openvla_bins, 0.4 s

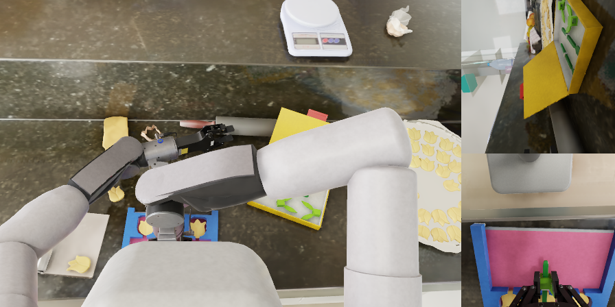R -128 218 815, -10 54 84, -100 -3 -9, 14. L -7 -49 959, 93 -25 28, -11 52 85, 29. Camera 846, 9 -56 -82

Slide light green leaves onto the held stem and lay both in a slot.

104 131 126 128 129 130 0 128 128 128 128 128 128 105
